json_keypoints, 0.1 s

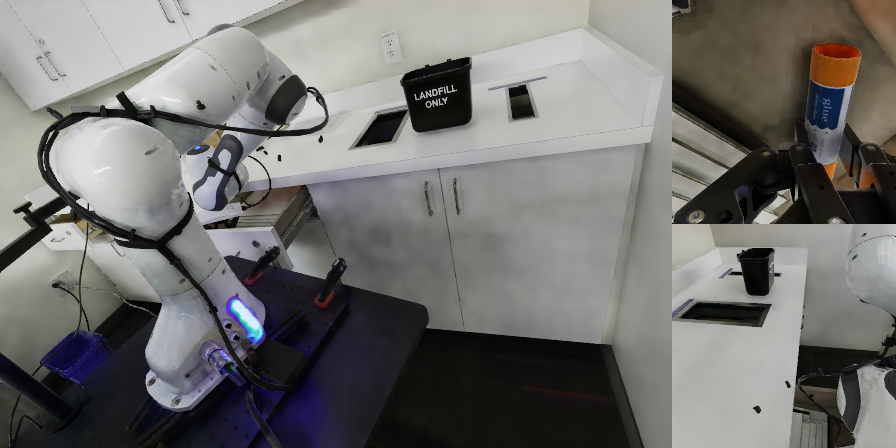R 331 510 -139, -3 34 -94, -81 54 22, 26. Camera -161 -500 374, 62 59 -51, 52 -80 -30
{"arm": {"points": [334.6, 469.7, -25.8, 349.4, 497.8, -143.8, 311.7, 522.6, -133.6]}}

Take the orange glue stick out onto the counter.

{"arm": {"points": [337.2, 444.0, 12.2, 340.6, 478.8, -103.1, 324.1, 489.7, -98.5]}}
